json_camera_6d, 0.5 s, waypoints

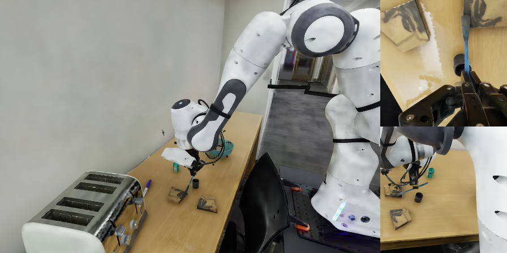R 14 203 878, 13 83 55, -82 -21 52, 7. Camera 607, 2 -93 -37
{"arm": {"position": [0.014, 0.203, 0.878], "rotation": [-0.551, 0.522, -0.651, -0.824, -0.215, 0.524], "gripper": 0.007}}

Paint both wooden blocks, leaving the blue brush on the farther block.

{"arm": {"position": [0.003, 0.200, 0.880], "rotation": [-0.474, 0.308, -0.824, -0.880, -0.161, 0.447], "gripper": 0.000}}
